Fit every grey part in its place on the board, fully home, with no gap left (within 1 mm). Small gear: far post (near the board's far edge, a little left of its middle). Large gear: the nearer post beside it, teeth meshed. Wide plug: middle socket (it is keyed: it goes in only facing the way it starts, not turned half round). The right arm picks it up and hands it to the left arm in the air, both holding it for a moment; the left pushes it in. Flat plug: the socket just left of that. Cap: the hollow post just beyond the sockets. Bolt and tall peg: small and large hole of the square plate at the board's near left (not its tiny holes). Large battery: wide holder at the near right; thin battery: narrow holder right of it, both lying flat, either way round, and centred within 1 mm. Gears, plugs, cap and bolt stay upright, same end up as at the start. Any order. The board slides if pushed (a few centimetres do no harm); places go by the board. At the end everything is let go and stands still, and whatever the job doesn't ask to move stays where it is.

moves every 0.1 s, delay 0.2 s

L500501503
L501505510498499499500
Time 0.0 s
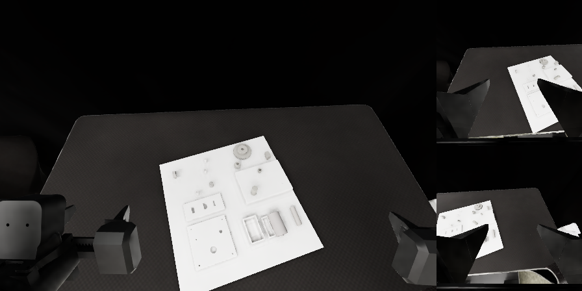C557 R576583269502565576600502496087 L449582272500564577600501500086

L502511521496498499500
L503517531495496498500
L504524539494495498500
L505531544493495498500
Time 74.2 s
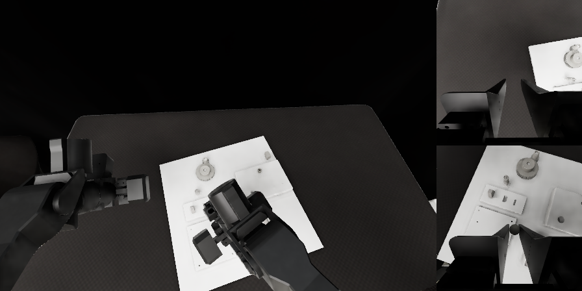C557 R497637275473590534579500562013 L433624295493590542599501514026

R498500496
hold
hold
hold
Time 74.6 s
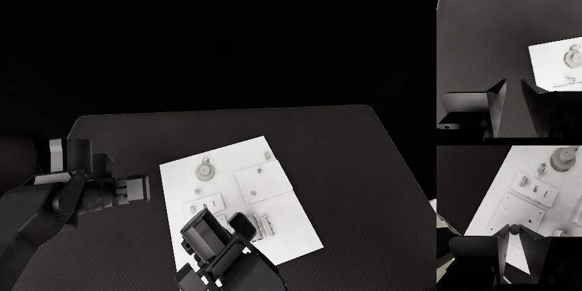C557 R491638264472592528572501569013 L433624295493590542599501514026

hold
R500502499
R500503499
R500505499
R500503499
R500503500
R500504500
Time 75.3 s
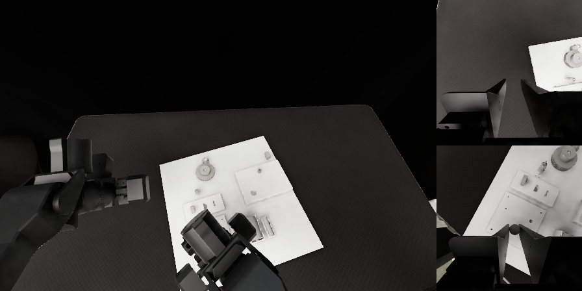C557 R491639264472592528572501569013 L433624295493590542599501514026

R500504499
R500505499
R500503501500501501490
R501503501501501502490
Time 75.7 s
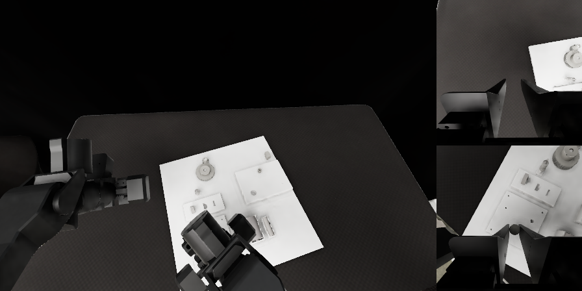C557 R491640264472592528572501569013 L433624295493590542599501514026

R501501499504500504490
R501501499507500506490
R501502499507500506490
R501503499505500505490
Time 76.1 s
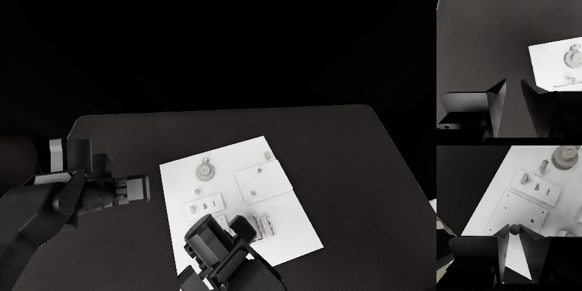C557 R491641264469589532572501569013 L433624295493590542599501514026

R501502499503500503490
hold
hold
hold
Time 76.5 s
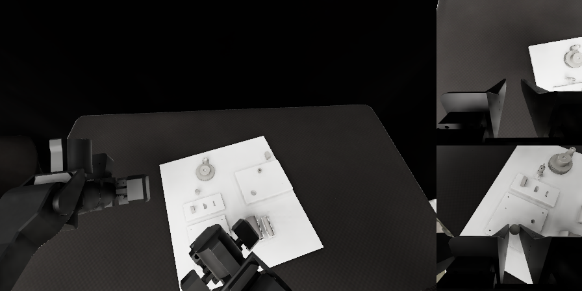C557 R491642264463585537572501569013 L433624295493590542599501514026

hold
R499502500
R500504500
R500504500
R500502500
R500500500499500500514
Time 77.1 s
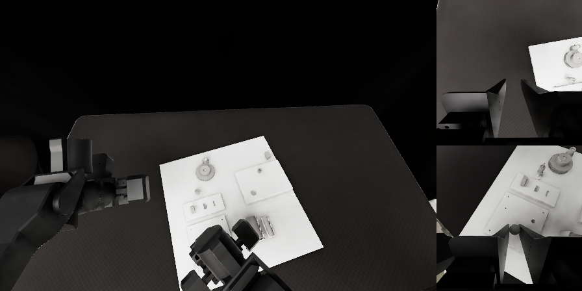C557 R491642264463585537572501569013 L433624295493590542599501514026

R500498501500500500510
R500499501500500500510
R500500500500501500495
R499494500
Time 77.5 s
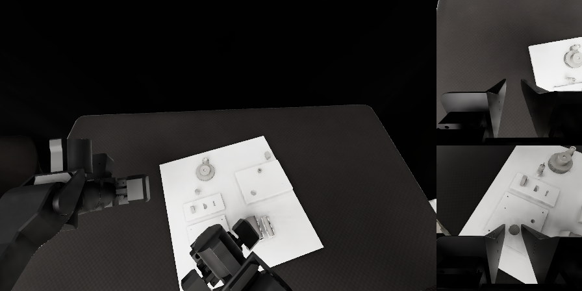C557 R492642264463585537572501569024 L433624295493590542599501514026

R500488500
R500484500
R500484500
R500489500
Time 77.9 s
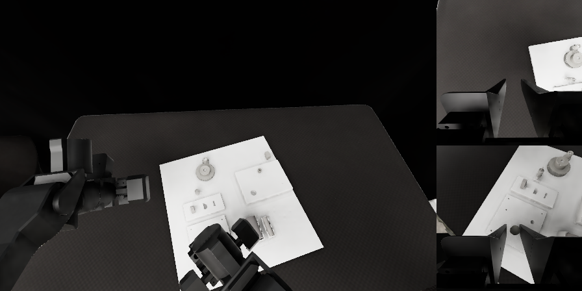C557 R491639264463585537572501569022 L433624295493590542599501514026

R500490500
R500491500
R500494500
hold
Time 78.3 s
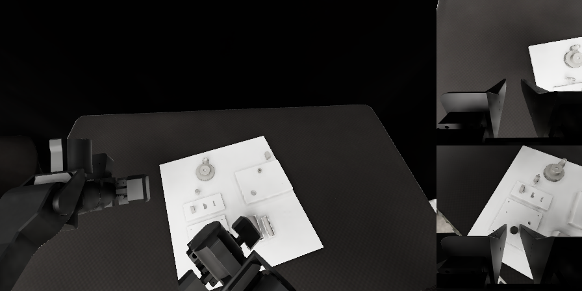C557 R491635264463585537572501569022 L433624295493590542599501514026

hold
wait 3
R502500507500501500500
R508500526500505500500
R517500549500510500500
